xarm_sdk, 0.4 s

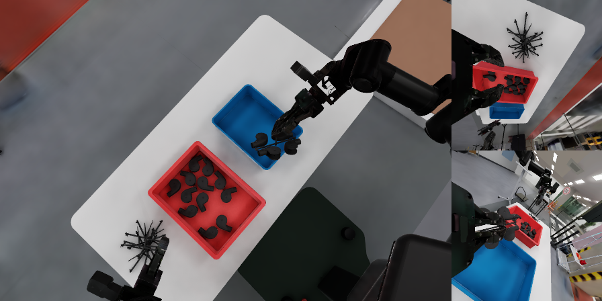R 467 -183 208, 15 86 -49, 62 -47 -62, 3. L 502 309 197, 34 -50 -80, 16 -80 58, 54. Camera 401 112 1098, 16 -16 -97, -75 -66 -2
right.set_servo_cartesian([467.2, -183.3, 207.9, -128.4, -37.3, 15.7])
right.set_gripper_position(29)
left.set_servo_cartesian([501.6, 308.7, 197.3, 144.1, -10.7, 19.2])
left.set_gripper_position(478)

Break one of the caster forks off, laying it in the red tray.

right.set_servo_cartesian([452.5, -167.2, 211.6, -108.1, -15.4, -9.5])
right.set_gripper_position(0)
left.set_servo_cartesian([466.1, 203.9, 209.0, 131.2, -15.1, 11.6])
left.set_gripper_position(483)
